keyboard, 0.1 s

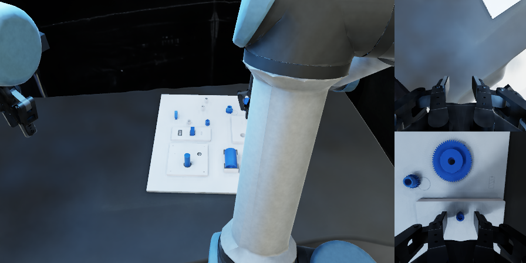R 183 675 697, 0 100 0, 100 0 -3, 41. L -317 412 406, -2 100 0, 82 2 -57, 36. Camera 723, 0 73 68, 100 0 0

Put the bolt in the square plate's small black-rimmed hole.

L> x1
